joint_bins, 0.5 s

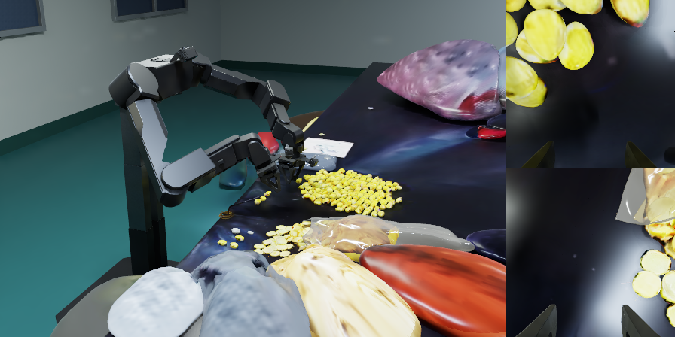R joints -41 27 59 -106 -39 -35 79, 452 -82 121, 42 20 -89, 43 -90 1, 39. L joints 62 -36 -90 94 82 44 -70, 429 173 51, -2 -2 -100, -25 -97 2, 43. Camera 951 -1663 790, -32 88 -34, 94 35 0

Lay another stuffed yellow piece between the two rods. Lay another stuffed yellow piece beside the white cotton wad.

113 96 152 159 126 110 120 101 131 123 128 114 135 120 123 113
